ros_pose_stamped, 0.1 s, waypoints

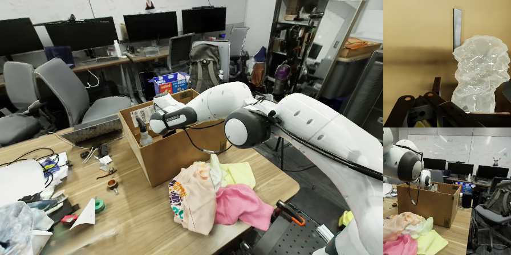R 764 40 49, -8 0 -100, -99 13 7, 76. Camera 98 399 754, 65 -48 -58, -63 -77 -6
pose: {position: {x: 0.7638, y: 0.0402, z: 0.0493}, orientation: {x: 0.659, y: -0.752, z: -0.023, w: 0.030}}
gripper: {position: 0.0760}

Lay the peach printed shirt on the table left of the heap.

pose: {position: {x: 0.7613, y: 0.0399, z: 0.0497}, orientation: {x: 0.659, y: -0.751, z: -0.023, w: 0.032}}
gripper: {position: 0.0765}
